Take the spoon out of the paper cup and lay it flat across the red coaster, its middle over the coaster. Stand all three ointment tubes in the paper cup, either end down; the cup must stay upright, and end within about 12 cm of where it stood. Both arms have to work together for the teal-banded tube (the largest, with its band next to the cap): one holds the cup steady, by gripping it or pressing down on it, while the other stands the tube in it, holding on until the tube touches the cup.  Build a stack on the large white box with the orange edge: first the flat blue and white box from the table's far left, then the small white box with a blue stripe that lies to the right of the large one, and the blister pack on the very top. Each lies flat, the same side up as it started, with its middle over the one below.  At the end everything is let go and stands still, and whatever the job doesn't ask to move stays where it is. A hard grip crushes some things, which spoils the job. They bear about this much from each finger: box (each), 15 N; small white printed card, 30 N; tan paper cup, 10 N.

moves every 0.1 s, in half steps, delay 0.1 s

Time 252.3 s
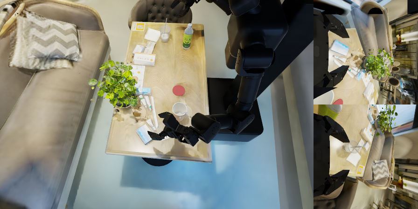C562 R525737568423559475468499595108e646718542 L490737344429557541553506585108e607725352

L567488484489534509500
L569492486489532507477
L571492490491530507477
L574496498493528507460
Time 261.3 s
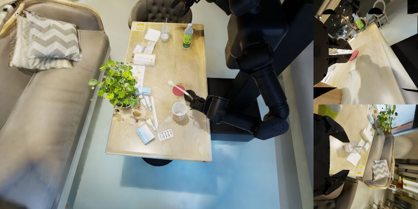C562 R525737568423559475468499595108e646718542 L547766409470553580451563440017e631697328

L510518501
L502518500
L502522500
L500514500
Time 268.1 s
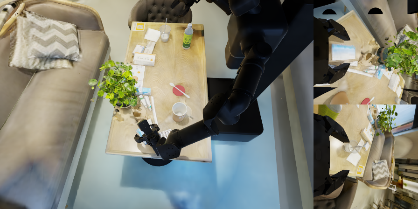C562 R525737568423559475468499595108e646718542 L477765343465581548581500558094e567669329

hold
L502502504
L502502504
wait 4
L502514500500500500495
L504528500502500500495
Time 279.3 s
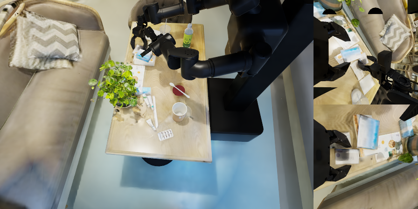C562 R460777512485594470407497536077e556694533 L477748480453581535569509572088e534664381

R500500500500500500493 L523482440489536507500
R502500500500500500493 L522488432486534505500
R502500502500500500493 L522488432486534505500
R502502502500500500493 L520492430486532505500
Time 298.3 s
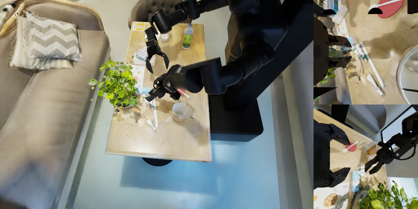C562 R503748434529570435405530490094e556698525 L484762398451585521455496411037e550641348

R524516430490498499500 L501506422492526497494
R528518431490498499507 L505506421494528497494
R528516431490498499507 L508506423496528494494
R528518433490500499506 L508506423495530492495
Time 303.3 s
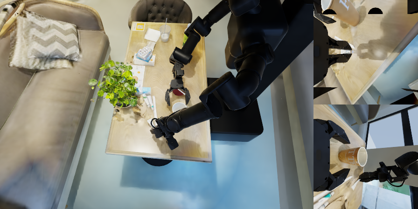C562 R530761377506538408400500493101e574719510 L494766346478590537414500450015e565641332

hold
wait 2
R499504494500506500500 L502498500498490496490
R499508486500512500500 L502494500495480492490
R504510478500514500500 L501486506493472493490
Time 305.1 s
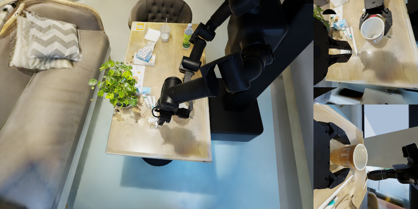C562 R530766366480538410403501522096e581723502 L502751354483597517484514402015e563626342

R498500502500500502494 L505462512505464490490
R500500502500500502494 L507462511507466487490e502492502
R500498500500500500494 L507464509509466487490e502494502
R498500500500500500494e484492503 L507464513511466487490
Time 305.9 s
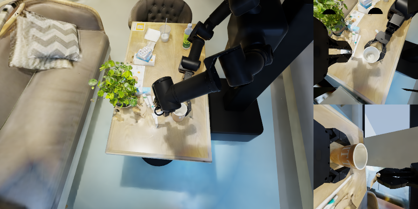C562 R530767366479538410403500522083e578722503 L508737362493596526538526411015e563622345

L525470510512470481490
L529474512512470479490
L533476511512470479490e510496495
Re486492503 L537480511514472479490e511498491
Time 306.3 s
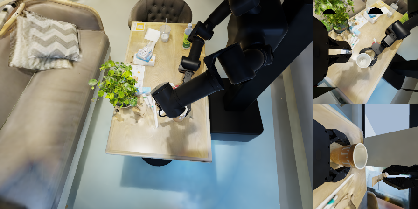C562 R530766366479538410403500522081e577721503 L513730366500594535560528425015e563621346

Re484490503 L540480517516474479490
L543484514516474475490
L546486516516476473490
L547494512516478471490
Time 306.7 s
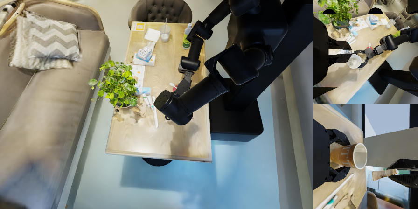C562 R530766366479538410402499522081e576720503 L521726370507588548578525443015e564620345

L545496514516478471490
L541500511513478469490
L539500511513480469490e497522486
L531510507515484467490e494534478
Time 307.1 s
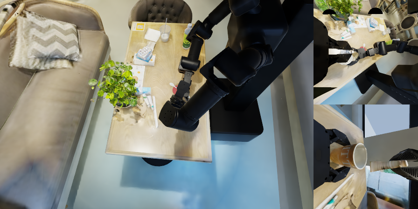C562 R530766366479538410403500522081e576720503 L528724373515579559590514459015e563623345

L521514508517482466490
Re488492503 L514532503508490479490
Re486492503 L508546499501498492490
L502554500
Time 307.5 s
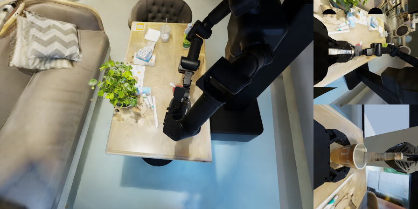C562 R530766366479538410403500522081e575720503 L532728375523570568595500468015e561630341

L500560500
L502560500e496546480
L500554500e500542480
L496536502
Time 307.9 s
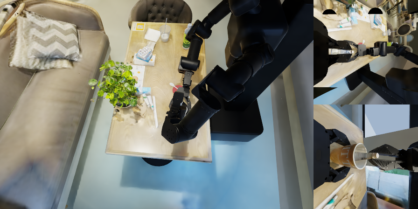C562 R530766366479538410403500522081e574719503 L533739375524570567595499467015e559639339

L498530502
L500528500
L502526498
L500520498
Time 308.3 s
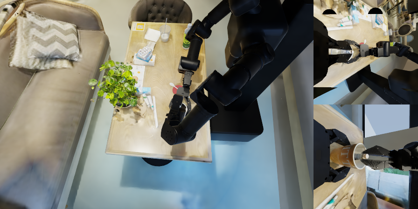C562 R530766366479538410403500522081e574719503 L532745375523570568595500467015e558644338

L500518500
Re490492501 L500512500
Re490492501 L500510500
L500510500
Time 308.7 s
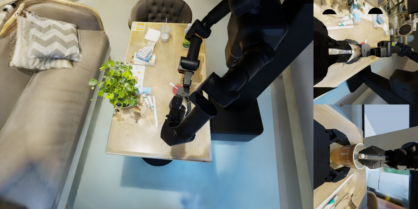C562 R529766366479538410403500523081e573719504 L532748375523570567595500468015e557646338

L500514500
L500514500
L502508500500500500514
L502504500500500500511
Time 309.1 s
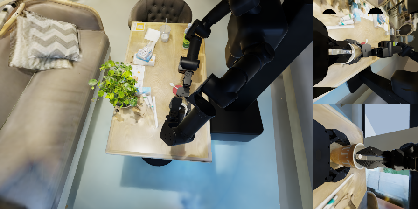C562 R530766366479538410403500522081e573718504 L532750375523570567595500468015e557648338

L500502500500500500509
hold
hold
hold
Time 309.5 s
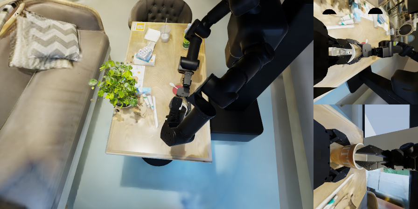C562 R530766366479538410403500522081e573718504 L532750375523570567595500468024e557648338

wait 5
L498470494
L495440490
L487434493499504510500
L484442499498508518500
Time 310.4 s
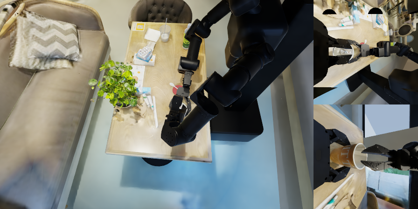C562 R529766366479538410403500522081e573718504 L532743374523570567594500467025e559644337

L477462510496514526500
L469480517495520533500e516472497
L462488523495522533500e514482497
L454490530497522534500
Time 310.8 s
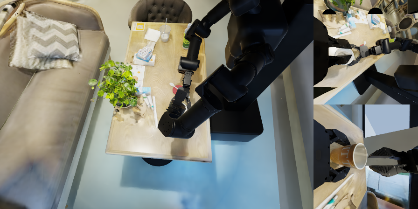C562 R529766366479538410403500522081e573718504 L528738375517577562589516456025e561636338

L454496530495524535500
L452498530495524533500
L451498532495524531500
L451502532495524531500
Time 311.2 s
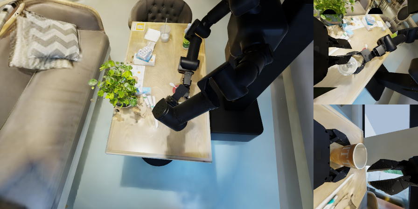C562 R529766366479538410403500522081e573718504 L519739380508582556574533441025e561634339

L454508528493526531500
L458510528492528529500
L460510527494528527500
L460514525494528527500e492512503
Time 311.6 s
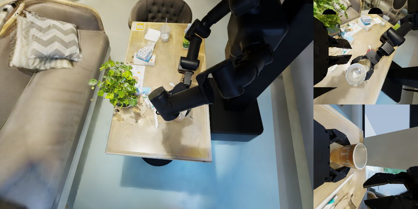C562 R529766366479538410403500522081e573718504 L510741384500586551553543427025e559634340

L463516519492528527500e494514501
L466516521494528527500
L471518518496530526500
L475522514494530525500
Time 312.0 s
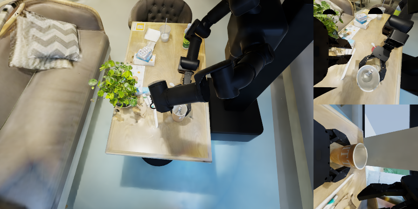C562 R529766366479538410403500522081e573718504 L502745387493588546528546416025e558636341

L479522512494530523500
L481522512496532522500
L483524509496532522500
L485524509496532522500
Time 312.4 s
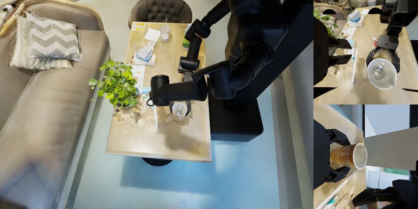C562 R529766366479538410403500522081e573718504 L497750387487589545500545411025e556638342

L489524507496532522500
L490526505496532522500
L492526505496532520500
L494524504498532520500
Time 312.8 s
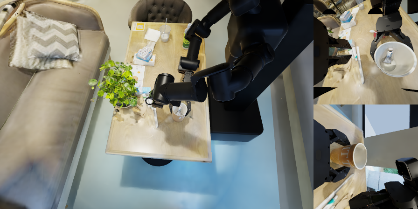C562 R529766366479538410403500522081e573718504 L493755387483588544471539412025e556640341

L494524502498534520500
L496526500498534518500
L498524502500532518500
L498524500500532520500
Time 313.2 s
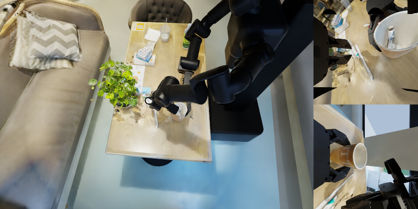C562 R529766366479538410403500522081e573718504 L491760387480586547445530422025e556643340

L500524500500534518500
L500522502500534518500
L496520502502534518500
L500520502503532516500
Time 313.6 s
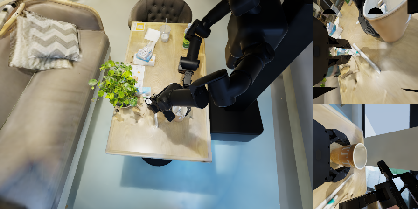C562 R529766366479538410403500522081e573718504 L489764387480583552423520439025e557646338

L500512498501518510500
L500512498501518510500
L494510502503528516500
L500512498501518510500
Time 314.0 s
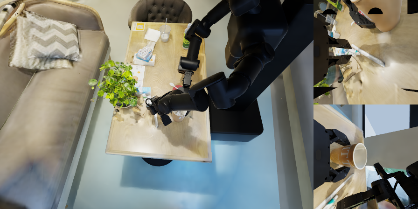C562 R529766366479538410403500522081e573718504 L488766388482580557412512455025e557649337

L502512496501518512500
L496508502504530518500
L500512498505528514500
L500510498505524512500
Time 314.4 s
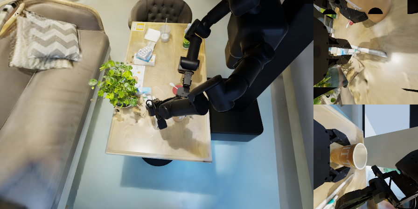C562 R529766366479538410403500522081e573718504 L488768388485577562404504471025e557653337

L500504500503512508500
hold
hold
hold
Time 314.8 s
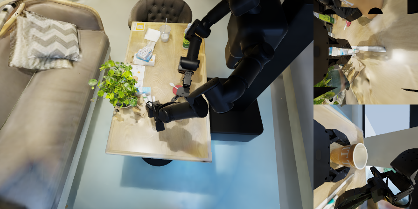C562 R529766366479538410403500522081e573718504 L488769388486576564402500479025e557655336

hold
L500512502500496500500
L502526502500492500500
L506534505
L505532510
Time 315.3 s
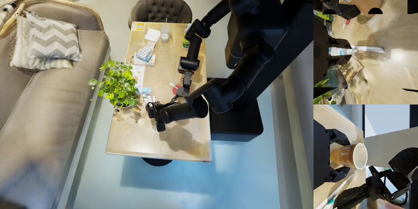C562 R529766366479538410403500522081e573718504 L488772388484576563403500476025e557657337

L499522508
L500514504
L500506502500500500494
L498502502500500500494
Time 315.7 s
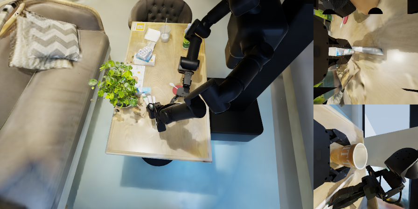C562 R529766366479538410403500522081e573718504 L489776389484576563403500475024e555659338

L498502502500500500488
L498500502500500500489
L500500502500500500490
L500500502500500500491
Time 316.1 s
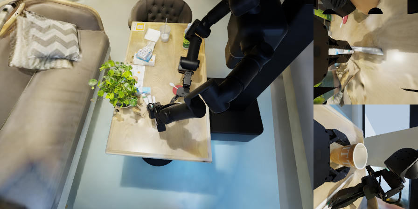C562 R529766366479538410403500522081e573718504 L488776389484576563403500475016e555659338

L500500502500500500494
L500500500500500500495
L503472488500500500504
L506444475
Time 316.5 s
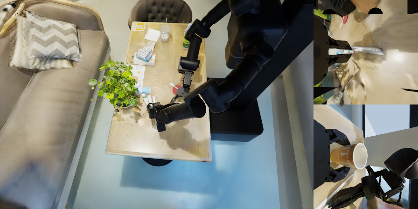C562 R529766366479538410403500522081e573718504 L489775389484576563403500475016e555658338

L502438474
L502448480
L503472490
L499490494
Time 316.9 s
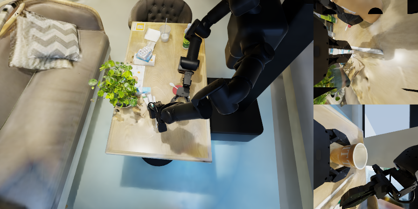C562 R529766366479538410403500522081e573718504 L490765385484576563403500475016e560653334

hold
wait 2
L502492498495492492500
L502484498491484487500
L502470504489480483500
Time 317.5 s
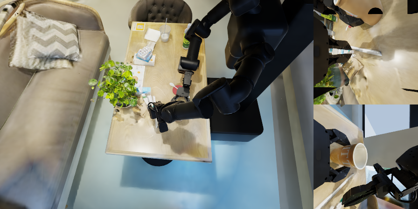C562 R529766366479538410403500522081e573718504 L490764384484578561404503471016e561650334

L506464499486476481500
L510458497484474479500
L512456497484474479500
L512452497484474479500
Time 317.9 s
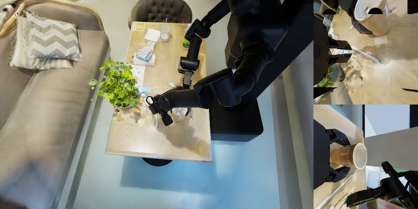C562 R529766366479538410403500522081e573718504 L492758383486586550413514452016e560640337

L512450495484474479500
L511446493484474479500
L513444491484474479500
L515442489484474479500
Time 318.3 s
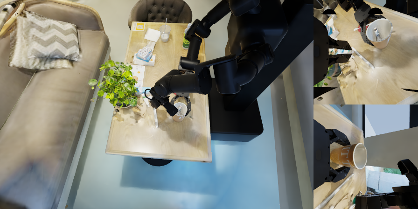C562 R529766366479538410403500522081e573718504 L497749381493592538428522434016e558631344

L519442486484474481500
L523446484484474481500
L529446484482472479500
L535450481482472477500
